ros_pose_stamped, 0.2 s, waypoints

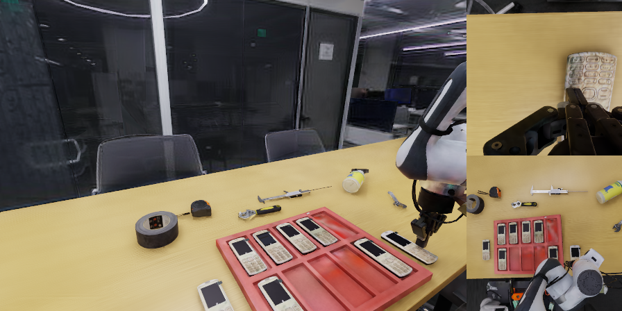R 326 -262 32, 0 1 -100, 0 100 1, 0. Camera 67 458 473, 86 -40 -31, -42 -91 0
pose: {position: {x: 0.3258, y: -0.2615, z: 0.0322}, orientation: {x: -0.001, y: 1.000, z: 0.006, w: 0.002}}
gripper: {position: 0.0000}

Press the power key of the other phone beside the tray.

pose: {position: {x: 0.3278, y: -0.2648, z: 0.0179}, orientation: {x: -0.004, y: 1.000, z: 0.000, w: -0.004}}
